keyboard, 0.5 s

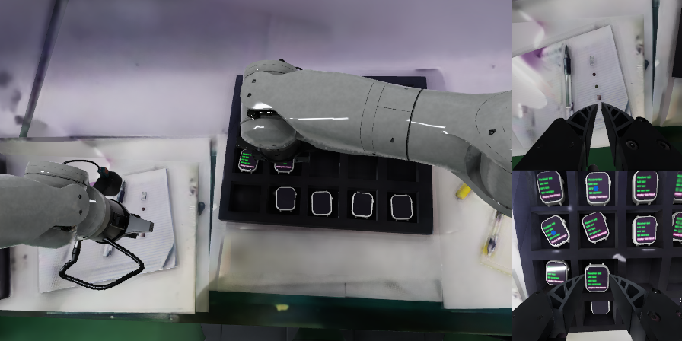R -57 804 233, 1 100 0, 100 -1 -8, 37. L -340 786 108, 0 100 0, 99 0 -12, 16. Camera 846, -13 96 26, 99 14 0

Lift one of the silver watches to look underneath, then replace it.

R> r16 x7
